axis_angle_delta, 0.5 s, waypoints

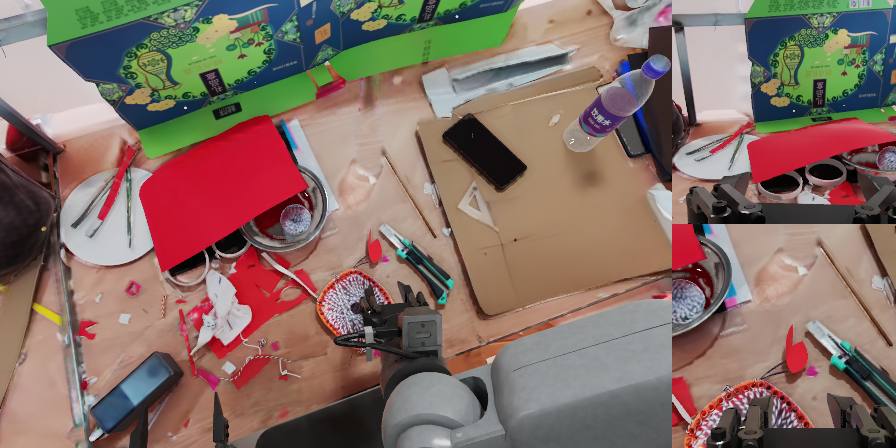R 473 -113 94, 56 -14 -82, -24 -97 0, 46. L 409 201 179, 95 -16 -28, -17 -99 1, 89. Camera 388 2 772, 29 -11 -95, -33 -94 0

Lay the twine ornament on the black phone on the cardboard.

right position: 7.3 -2.0 -7.6; rotation: -0.13 -0.53 -0.84 7.7; gripper: 4.6
